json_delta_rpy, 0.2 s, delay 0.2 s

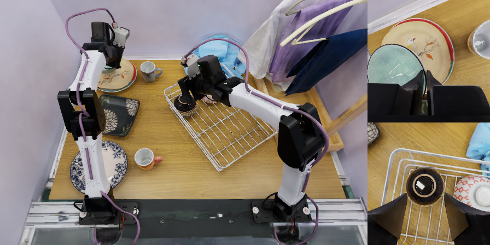R 430 14 148, 58 54 -61, 67 -74 0, 62. L 601 323 133, 68 -8 -72, -30 -94 -18, 6. Camera -111 42 853, 49 -1 -87, -1 -100 0

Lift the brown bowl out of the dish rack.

{"right": {"position": {"x": 0.1, "y": 0.1, "z": 0.5}, "rotation": {"roll": 0.1, "pitch": -0.1, "yaw": 0.0}, "grip": 0.71}, "left": {"position": {"x": 2.9, "y": 0.2, "z": -4.7}, "rotation": {"roll": 0.4, "pitch": 0.1, "yaw": -0.1}, "grip": 0.00}}
